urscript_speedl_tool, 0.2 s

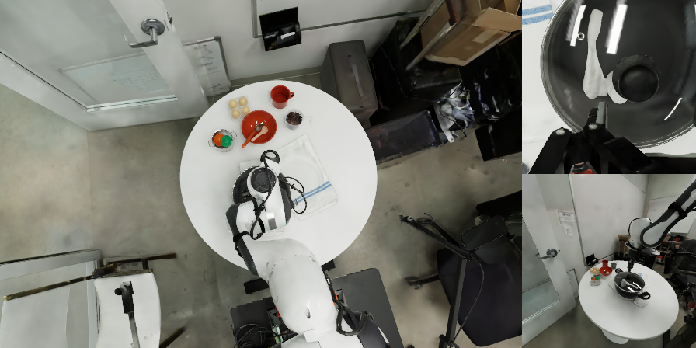R -8 1071 120, -2 100 2, -94 -1 -34, 75. Camera 1287, -1 99 17, 100 1 0

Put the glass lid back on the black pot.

speedl(in_tool([0.164, 0.000, -0.129, -0.01, 0.01, 0.01]), a=5)
rq_move(38)
